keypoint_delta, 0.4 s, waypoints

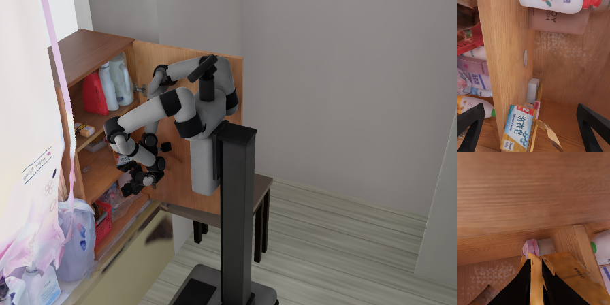R -393 1468 2205, -30 27 91, 10 96 -26, 10. L -451 1461 1953, -85 24 47, -24 -97 6, 89. Camera 1545, 0 56 83, 100 0 0

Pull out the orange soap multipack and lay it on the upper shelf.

R501500500499510498497490502 L500499501498496500500505499
